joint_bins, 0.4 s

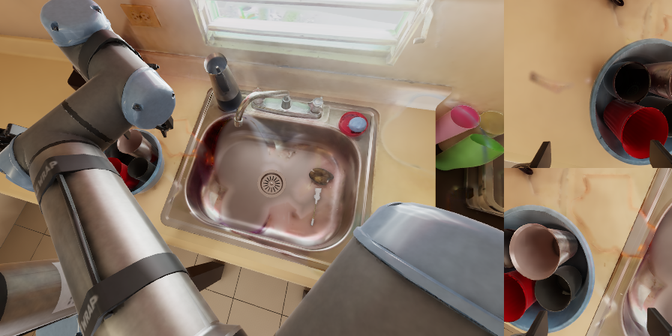R joints -29 -126 -64 -71 102 40, 448 329 348, -10 23 -97, 36 -90 -25, 88. L joints -25 -88 -109 -84 79 44, 342 602 351, 10 -24 -97, 35 -90 26, 88. Camera 268 -69 823, 29 20 -94, 25 -96 -12

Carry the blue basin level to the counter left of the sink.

done
